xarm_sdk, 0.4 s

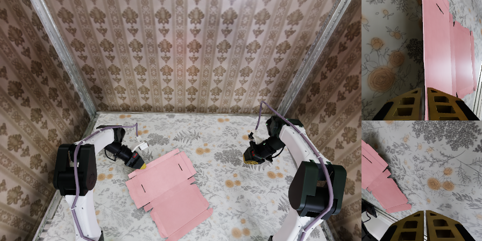R 342 -263 144, -1 50 -87, -1 -87 -50, 0. L 342 190 79, -16 -70 -70, -66 -45 60, 1. Camera -81 7 856, 67 2 -74, 3 -100 0
right.set_servo_cartesian([342.5, -262.5, 143.5, -150.1, 1.1, -0.3])
right.set_gripper_position(0)
left.set_servo_cartesian([342.0, 189.7, 79.0, 139.0, -22.9, -36.9])
left.set_gripper_position(12)

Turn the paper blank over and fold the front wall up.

right.set_servo_cartesian([343.2, -262.6, 144.0, -150.2, 1.0, -0.3])
left.set_servo_cartesian([342.6, 189.4, 79.7, 139.6, -23.0, -37.5])
left.set_gripper_position(0)
